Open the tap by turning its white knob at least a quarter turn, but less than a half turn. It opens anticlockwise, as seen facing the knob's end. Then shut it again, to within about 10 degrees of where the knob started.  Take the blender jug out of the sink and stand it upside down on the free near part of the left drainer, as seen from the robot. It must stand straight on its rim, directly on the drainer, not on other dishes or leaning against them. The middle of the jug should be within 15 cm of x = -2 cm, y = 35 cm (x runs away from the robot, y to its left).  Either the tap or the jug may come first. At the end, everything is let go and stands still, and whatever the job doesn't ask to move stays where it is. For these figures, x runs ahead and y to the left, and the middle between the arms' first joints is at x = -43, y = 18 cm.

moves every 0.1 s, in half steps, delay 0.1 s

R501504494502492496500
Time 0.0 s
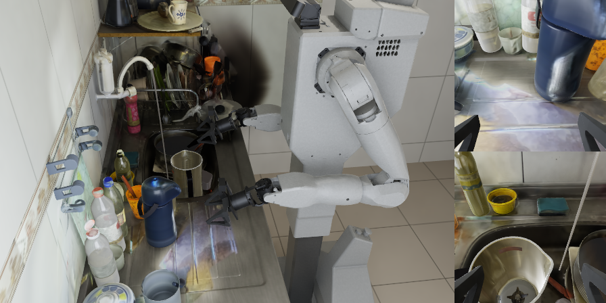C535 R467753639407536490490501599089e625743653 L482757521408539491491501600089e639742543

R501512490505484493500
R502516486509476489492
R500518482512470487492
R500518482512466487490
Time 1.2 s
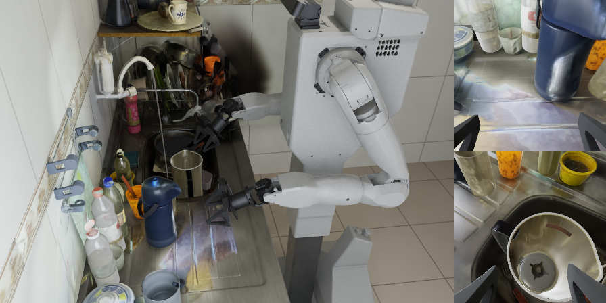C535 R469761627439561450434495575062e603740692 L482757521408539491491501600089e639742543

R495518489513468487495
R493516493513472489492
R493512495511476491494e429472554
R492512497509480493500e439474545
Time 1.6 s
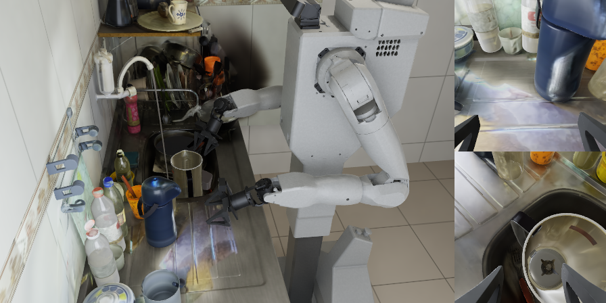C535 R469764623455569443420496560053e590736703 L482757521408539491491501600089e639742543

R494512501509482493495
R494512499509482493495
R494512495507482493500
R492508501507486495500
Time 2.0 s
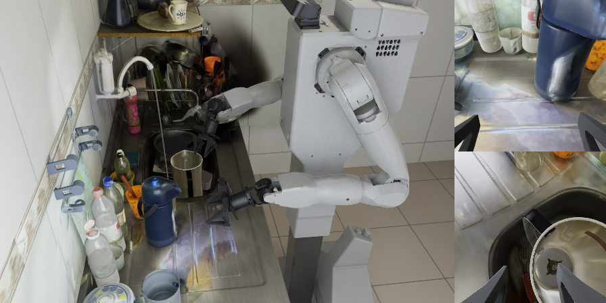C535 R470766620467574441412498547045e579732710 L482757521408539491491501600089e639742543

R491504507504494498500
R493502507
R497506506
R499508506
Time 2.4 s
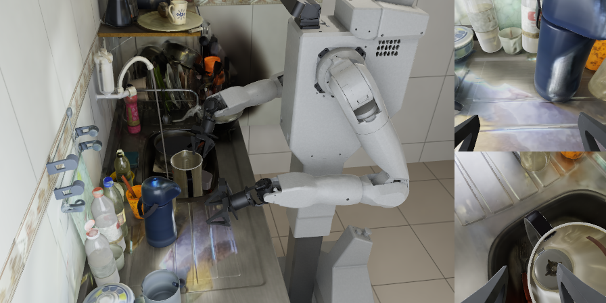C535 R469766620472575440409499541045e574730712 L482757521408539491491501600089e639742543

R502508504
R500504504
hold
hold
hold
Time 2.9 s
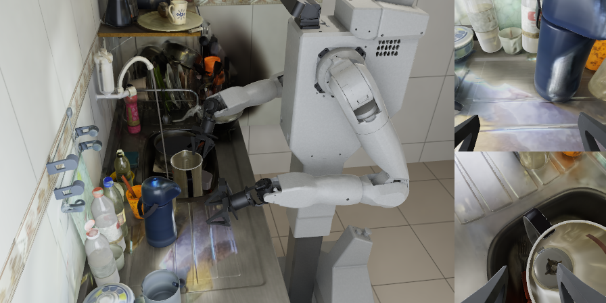C535 R469767620473576441409499541045e574730712 L482757521408539491491501600089e639742543

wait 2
R497522492
R494546485500502500500
R495536487
R494526485
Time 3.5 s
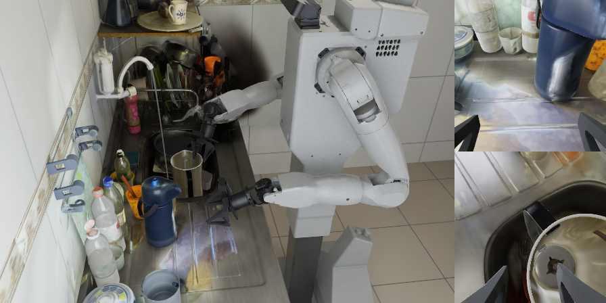C535 R469772620473577441409500541045e574731711 L482757521408539491491501600089e639742543

R492524483500502502500
R487530488
R494526483
R493518487
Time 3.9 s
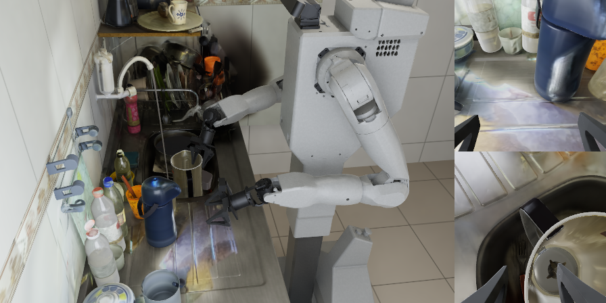C535 R467779618472577442410499543045e574734708 L482757521408539491491501600089e639742543

R493512491498502500500
R495508491
R495510489
R495512489
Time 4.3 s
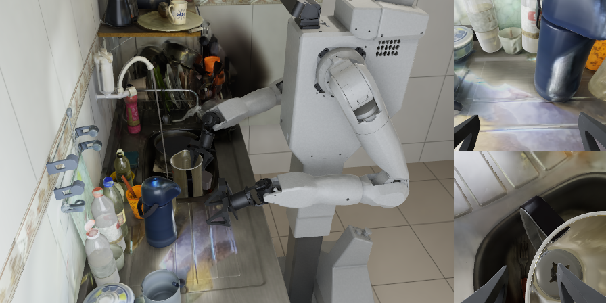C535 R467782617473577442410500543045e574735706 L482757521408539491491501600089e639742543

R495512491
R495508491
R495502493500502502460
R496498496500502502460
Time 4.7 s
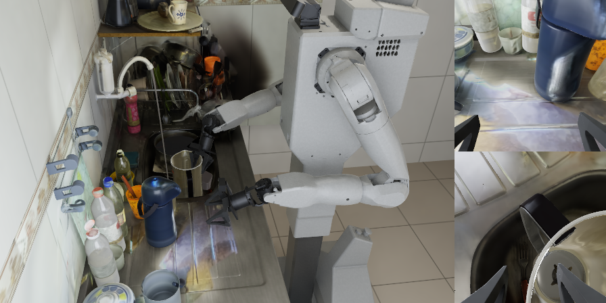C535 R467785616472577442410500543037e574736705 L482757521408539491491501600089e639742543

R498496496498502500470
R498498496498500500490
R499498494498500500490
R498498496498500500490
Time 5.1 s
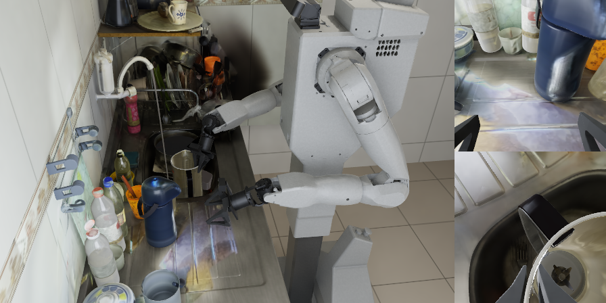C535 R466785616472577442410500544010e574736704 L482757521408539491491501600089e639742543

R498498496
R498498496
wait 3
R496474500496508502490 L503496506508500501500
R494450501492516501490 L509492513516500500500
R494428501490520503490 L512492519524500501495
R494418499488522503490 L514488522526498501495
R490416497488522503490 L514490522524498499500e513492512
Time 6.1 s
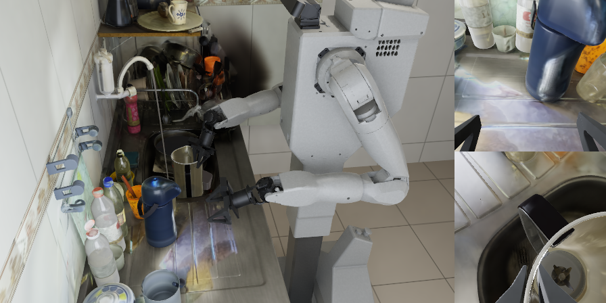C535 R466776616466574442416503553010e578738701 L483755524408539495491490599086e640742546

R492418497488522503490 L514490522526498501500e514492504
R494420495488522503490 L514490516524500501500
R494420497488522503490 L514490518522500500500
R494418495486522502490e518518462 L514488520524498501493
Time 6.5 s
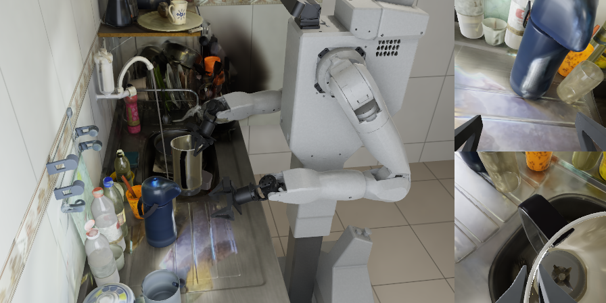C535 R463762617456569443426508566010e583741696 L486753528408539502490472596084e642740549

R496414496484522502490e498494514 L513488524526498501493e513492506
R496416498485520504490 L513490524526500499500e517492494
R506418497483516506490 L516490518524500499500
R508416497479516508490e523502493 L518486522530500499500
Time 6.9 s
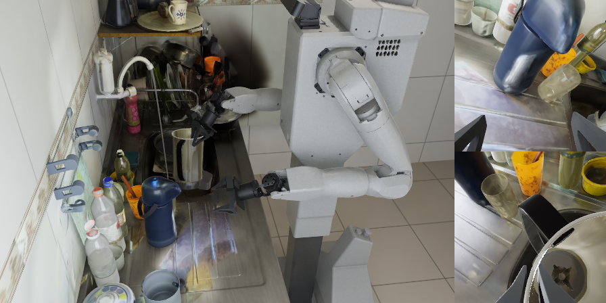C535 R463748616447563443437517576010e585741695 L488751533408538508490455589077e644739551

R511438489481512506490e523504491 L514488520524498501500e516492500
R534456470475502507490 L514488522524498501493e519490490
R540460470469502511490 L518486522528500501493
R550462465462504512490e574490502 L519482526536500502493
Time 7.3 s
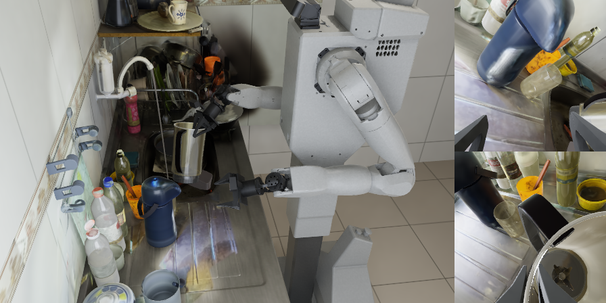C535 R465737614439551439442525578010e591741694 L491748537408535515489439578072e647737553

R561472459461500510490e576482509 L520484533538498500500e521484512
R563480459462498512490 L521484531538498500494e527484495
R563486459462498512490 L521484527534500500500
R565490455462500512490 L519486524532498500494
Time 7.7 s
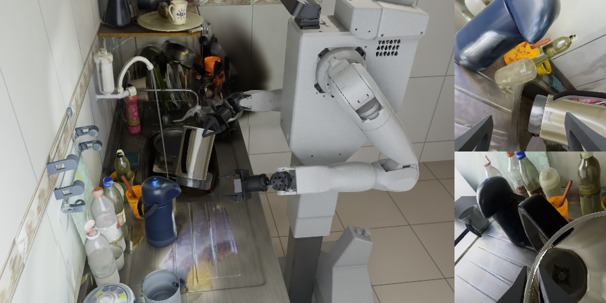C535 R475733607435529429441540570010e606739692 L494745544407529523489420559064e650735556

R570492452462498512490 L519484530536498500500e524484499
R546494469477498507490 L514490520524498501500e526490463
R543498473477500507490 L515494514518500500500
R548492467470500513490 L515490514524500501500
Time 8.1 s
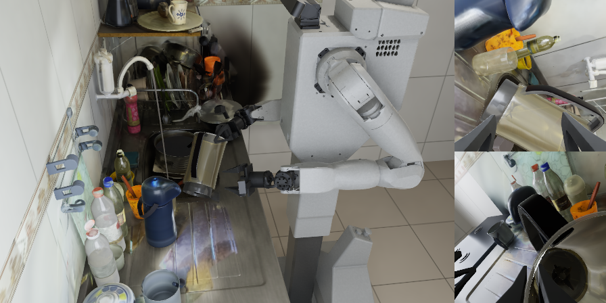C535 R486734599435510425439551561010e620737687 L497742549407523528490409540059e654732556

R544490471475500509490 L510488517522500500500e518490482
R555500462475496505491 L514490522522500500493e521488470
R557498462471498511490 L516488520524500501493
R544492471473500511491 L515492514520498500500
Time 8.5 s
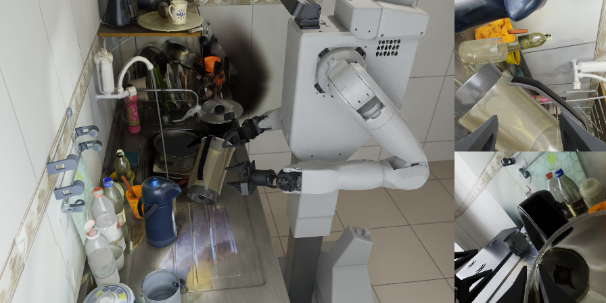C535 R495736593434494425436557552010e628735682 L499740552407518531490403524054e657730553

R552498464473498507490 L512488517524498501500e518488486
R554496466471500511490 L514486522528498501500e521488474
R546492471473500509490 L514490518520500500500
R526490481485498504491 L516490518524500499493
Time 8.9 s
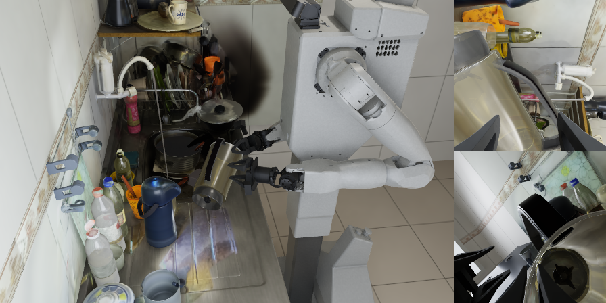C535 R504738587434477428433561542010e635733675 L502737556406511533490401506052e661728552

R506484497495500506491 L515482524534498500493e519484496
R500478504497500506491 L512488517522500500500e517490476
R502480502497498506491 L512494515516500500500
R504478498495498506491 L511492511520498502500
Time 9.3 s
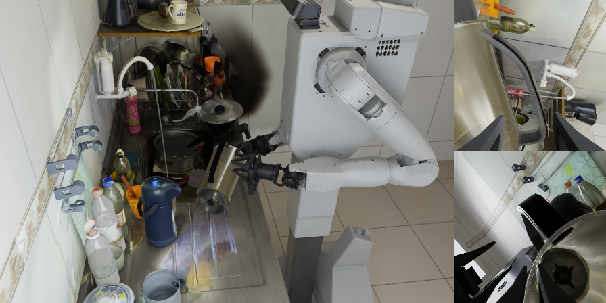C535 R506739585434476429434563540010e637733673 L504735560406506534490401489045e664725551

R504478498495498506491 L512488517524498501500e513490487
R502482500 L509496513514500500500e512494469
R502488500 L507498505508500501493
R500494500e492500513 L506496503510498501493
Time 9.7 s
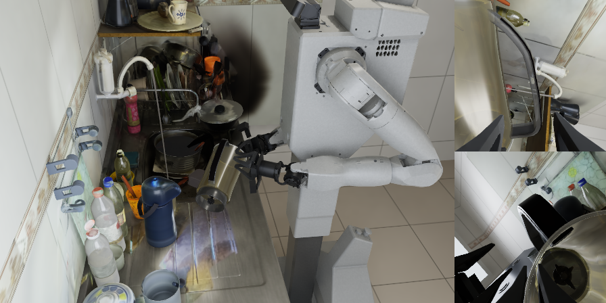C535 R506737585435473429432562539010e637733674 L506732563406500534491403476043e666724549

Re492500515 L507494509514498500500e507494489
L509494513516500500500e508494481
L509496511514500500500
L506500505508500499500
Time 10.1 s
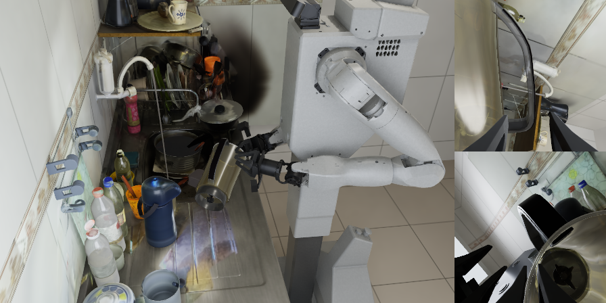C535 R506736586435473429432562539010e636733675 L507730565406496533492406467038e667723547

hold
Le502500486
Le502500486
hold
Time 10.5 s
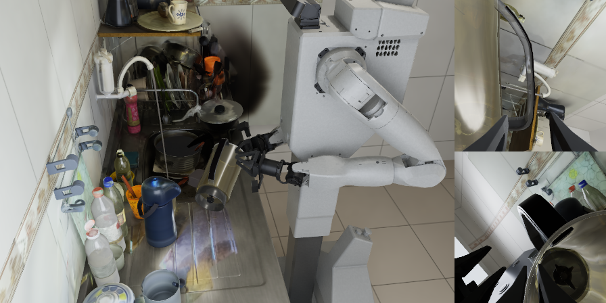C535 R506736585435473429432562539010e636733675 L508731565406496533492407465038e667722546

hold
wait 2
L475498509
L450496518
L437490523
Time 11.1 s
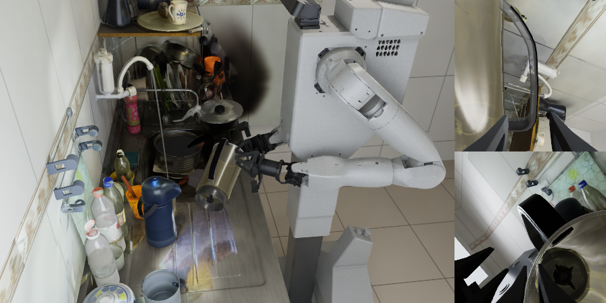C535 R506736585435473429432562539010e636733675 L506732566406497533491407465038e666724546

L444486516e446544496
L458494513e457534487
L469498511
L475500509
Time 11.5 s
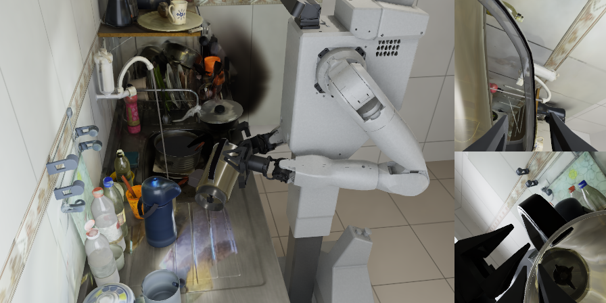C535 R506736586435473429432562539010e636733675 L496730570405496532492407464038e656732546

L481498508
L483498506
L485498506e483512488
L485498506e481512486
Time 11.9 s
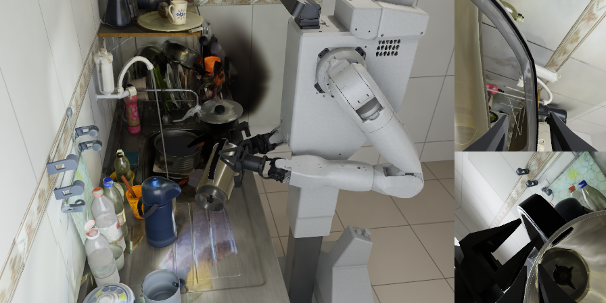C535 R506736586435473429432562539010e636733675 L492730571405496532492407464038e652735546

L485496506
L485500504
L490500503
L494500501500500500462
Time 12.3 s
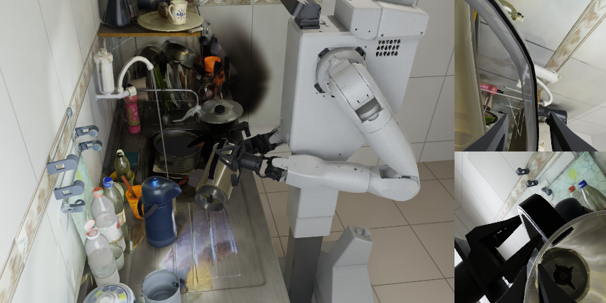C535 R506736586435473429432562539010e636733675 L490730572406496533492407464038e650736545

L498500502500500500462
L500500502500500500478
L500500500500500500488
L500500500500500500488
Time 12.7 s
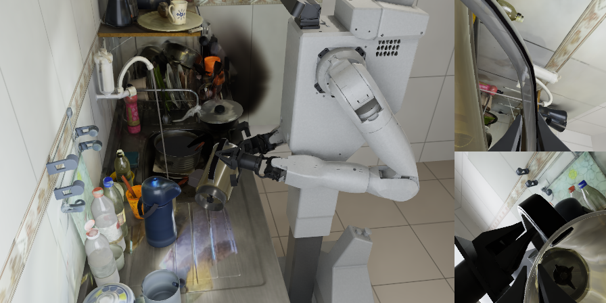C535 R506736586435473429432562539010e636733675 L489730572406496533492407464013e649737545

L500500502500500500488
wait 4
R502500502500500500531
R504500502500498500531
R511494529502500498524
R518494556502500496505
R517496548
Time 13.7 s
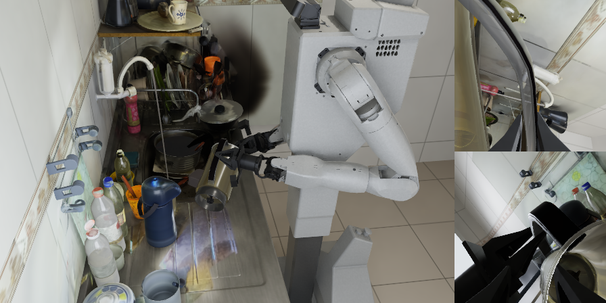C535 R507733588436471429431562537040e636732677 L489730573406496533491407464012e649737546

R511502548 L499500494
R501508559505500494500e502472555 L499494494
R498514572507500493500e503466565 L500486502
R484528567509498489500 L502488500495502506490e498502484
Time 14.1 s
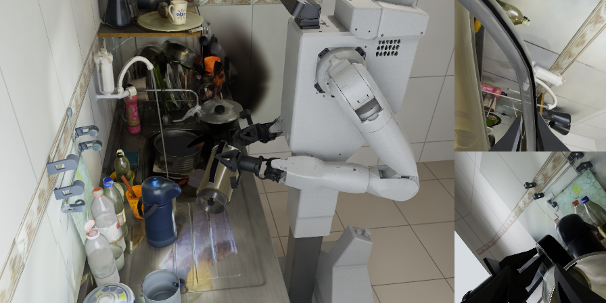C535 R508728597437467430429561535040e639728684 L489733572405498532490407465012e649737546

R467532561507498489500 L502492498489502507490e500502478
R457530556505498489500 L502496496487500507490
R453532559505498489500 L503500494483500508490
R451534561507500489500 L505502493477500509490
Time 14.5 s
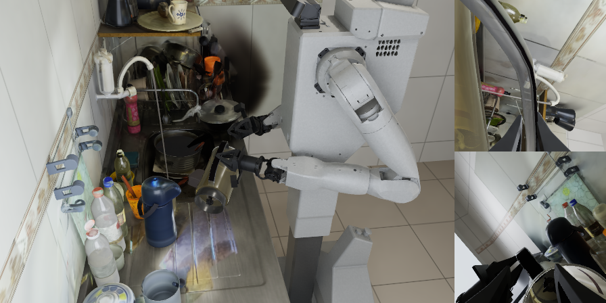C535 R502728611436471429431564535040e635725694 L490732572406497533493404472012e650737542

R451534559507500491500 L507508493475500507490
R451532559507498491505 L505508491477498507490
R451532563505498489505 L507506493477498509490
R448532565507500489500 L507508493475500509490
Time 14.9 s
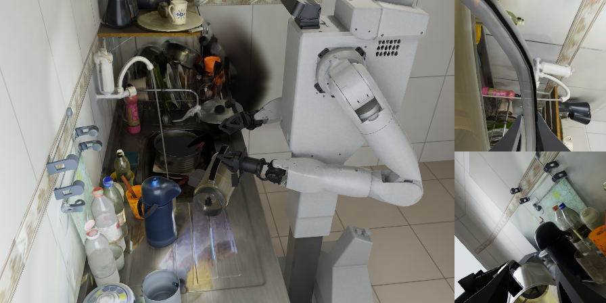C535 R493729622437473428433566534043e628726699 L491733571406497534499401489012e650736537

R449532563507500489500 L507510491475500507490
R451530563505498489500 L505508491475498509490
R450530565505498491500 L505508489475498509490
R448530565507500491500 L507508491475498509490
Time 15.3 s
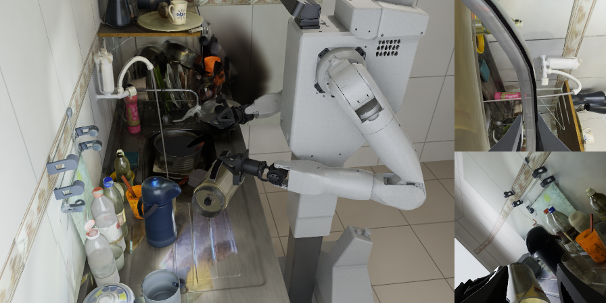C535 R484730633437475426435568533044e621726705 L492734570406498535505400506012e651736532

R446530564507500489500 L507508489475498509490
R448528565505500489500 L505508491477498509490
R448528567505500489505e464502516 L505508491475498509490
R448528569505500489505 L505508489473498511490
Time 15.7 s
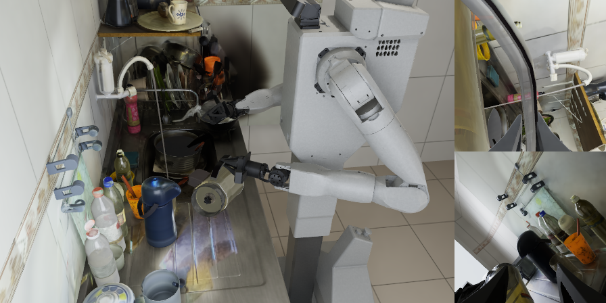C535 R475731644437478425437570532045e614726709 L494736569406498535511403523012e651735527

R453528561505502491500 L506506487475498509490
R453526561507502491500 L506508487475498509490
R450526565505500489500 L506510487471498511490
R457526560505500491500 L505508489477498509490
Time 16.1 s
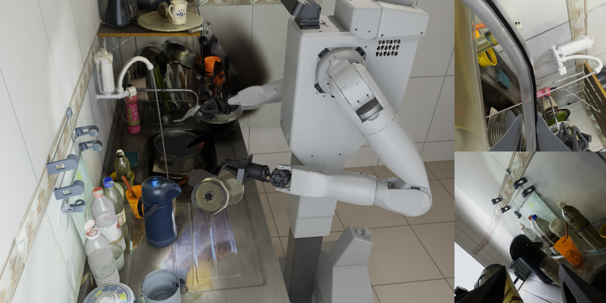C535 R467733654438480425439572532048e607727712 L495738568407499536517410540012e652733522

R455524561505502491500 L505514489475496511490
R453526563505500491500 L506518487470496513490
R462526552505502491500 L504514486477498509490
R459522556505502491500e467500508 L505518489475498509490
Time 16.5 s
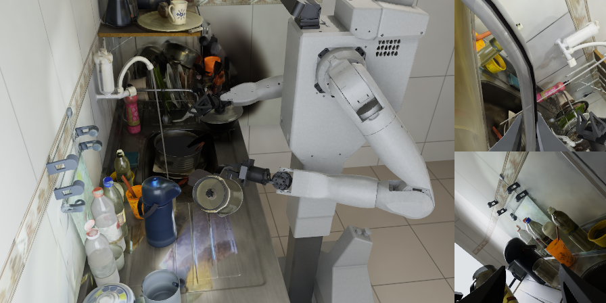C535 R460734663438481424440574531048e600726715 L496740567407499536522419554012e652732518

R457520560505500491500 L504524484468496515490
R464526550505502491500 L501516488479496512490
R460516548505502491505 L504522486477498509490
R456512549503500490505 L504528486468496515490
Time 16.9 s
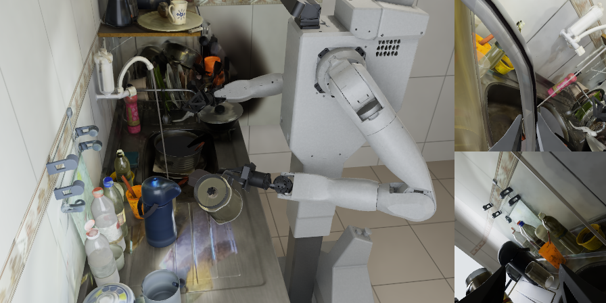C535 R452734672438484423442575531048e593726717 L498745566407500537526430567012e652731514

R443508556505502491500 L506536485462496516490
R442500552505502491500 L504540482462496514490
R447494540505500491500 L502536482464496516490
R450492535505500491500 L502534482464496516490
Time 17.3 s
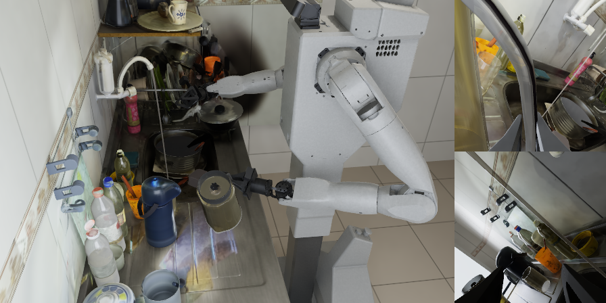C535 R443731679439485422443577530053e584724720 L500753565407502537532454583012e652731511

R444484532505502491505e451498503 L500530484472496513490
R438478529503502490505e446498500 L499522488481498512490
R443480528503502492500 L495514487487496511490
R443482528505502491500 L495512487489496509490
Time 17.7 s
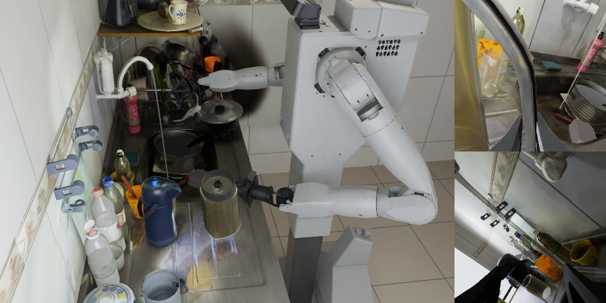C535 R433724682440486421445578529057e574723720 L501761564407503537535471589012e651730510

R438480529505502491500 L495512487491496509490
R436474531505502491500 L495512489491496509490
R457486525503502492500 L493504489493496507490
R463490524503502492500 L493504489493496507490
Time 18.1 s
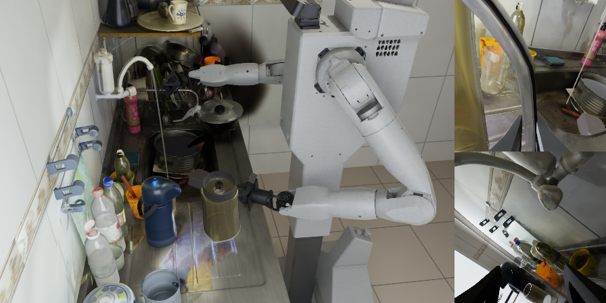C535 R422717685440488421446579529057e564721721 L501765563407503537535477591012e650731509

R465500524503502490500e468474516 L493506489493496507490
R465502524505502491500e469470521 L495510491495496507490
R467494528507504495505 L495512491495496507490
R471492529505504494505 L493512491493496507490
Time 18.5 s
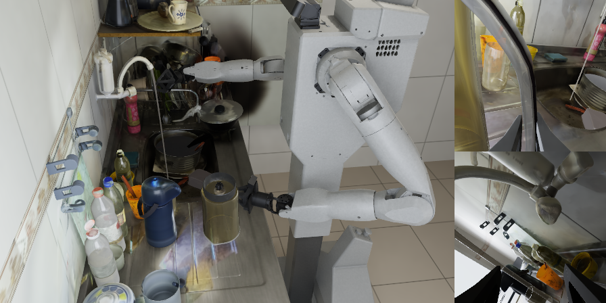C535 R417714686441490420448581528058e558717723 L501768563407503537536482592012e649731509

R482506520503502492500 L493506489495496506490
R490520515503502492500e496478518 L493502489497496508490
R496524514505504494500e502476520 L493502491497496508490
R498522520507504493500 L493504491497494508490
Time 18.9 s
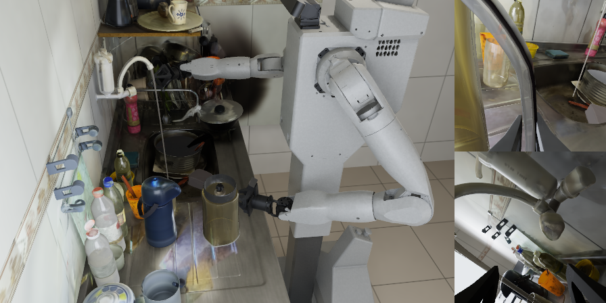C535 R414712686441489420448581527062e554715724 L501771563407503537536485592012e649732510

R496516522505504494500 L493504491497496508490
R496518516505502494500 L493504493497496508490
R499518510e500484514 L493504491495496506490
R499512506e503486512 L493496491497496506490
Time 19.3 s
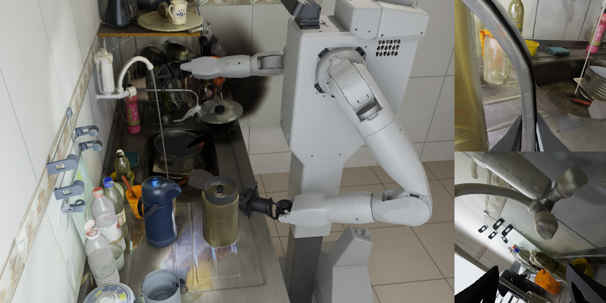C535 R413713688440491421449581529062e555713726 L501774563407503537537488592012e648733511

R499504506 L493492491499496506490
R499500506 L493492491499496506490
L495492491501496506490
L495490491501496506490
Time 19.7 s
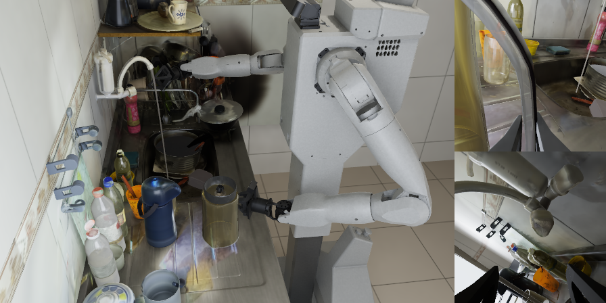C535 R413714689440492421450581530062e555712727 L501775563407503537537489592012e648733511

L495492491502494504490
L495494493
L496494496
L498496496
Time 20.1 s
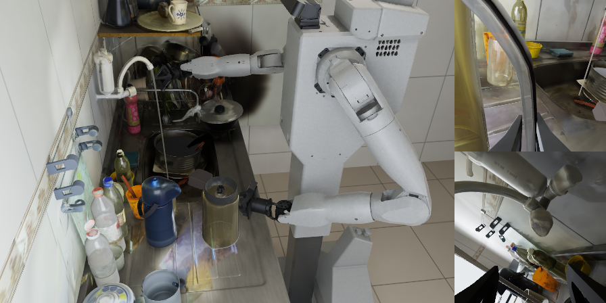C535 R414714689440493421450581530062e555712727 L501774562406502535535488593012e648733511

hold
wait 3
L500506500
L500512500
L500510500
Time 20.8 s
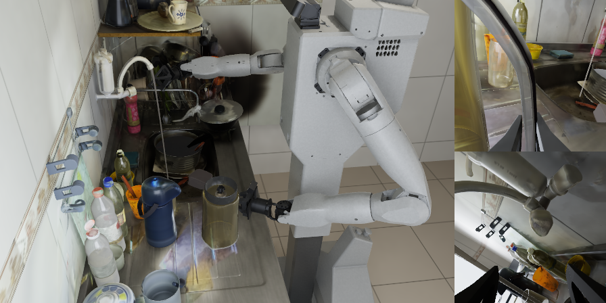C535 R414714689440493421450581530062e555712727 L500774562406501535534489593012e648733511

L500512502
L502516504
L502522504
L504526502
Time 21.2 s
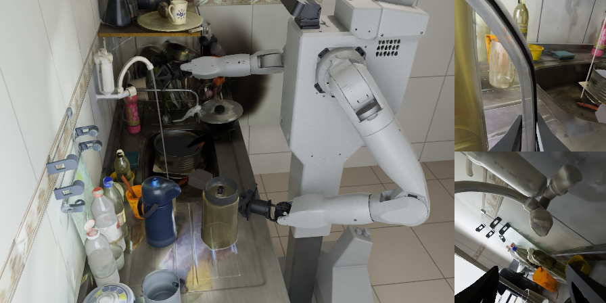C535 R414714689440493421450581530062e555712727 L500775561406499534534489593012e647734511

L504522502
L504524500
L504530502
L500500500500500500490
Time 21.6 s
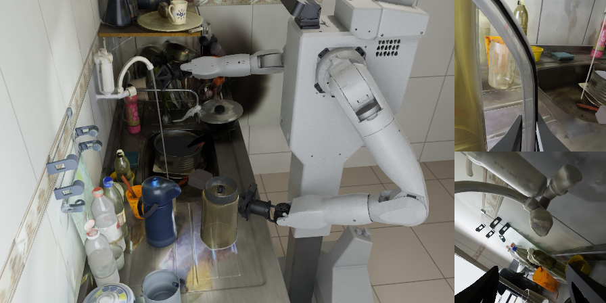C535 R414714689440493421450581530062e555712727 L499775562406497535535490593012e646734512

L500500500500500500490
L502508500
L502508500
R486502484493500491500 L502508500500500498521
R471504469488500483500 L502508500500500498521
R459500453482498480500 L523510493500500498518
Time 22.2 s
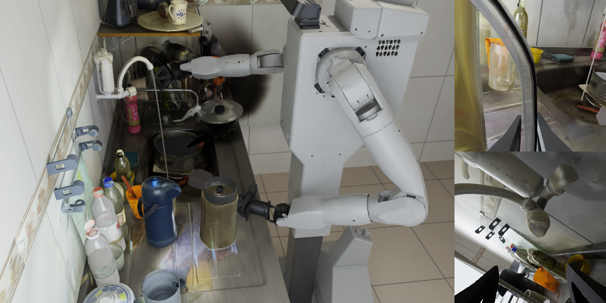C535 R412715688439494421455584529062e553712726 L499775562406496535535490593021e646734512

R456498445478496479500 L544514487
R455500451480498480500e454502479 L565504479
R461498455482498482500e459490489 L577500479499502494500
R469494472489498487500 L567496481
